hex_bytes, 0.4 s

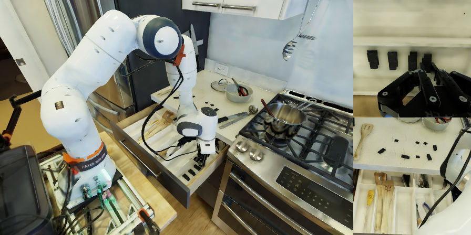R 129 770 579, 0 100 -2, 70 2 71, 18. Camera 638, -1 62 79, 100 1 0

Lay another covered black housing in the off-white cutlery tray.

7FD8077FF800800800FFF
